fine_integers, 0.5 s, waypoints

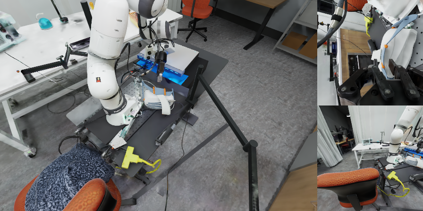R 297 -87 174, -73 -49 -48, 28 43 -86, 32. Camera -241 -487 810, 48 36 -80, 61 -79 1
29668,-8725,17366,-8698,-21290,11360,3212

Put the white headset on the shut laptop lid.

28062,-9565,15249,-8815,-21270,11319,3201
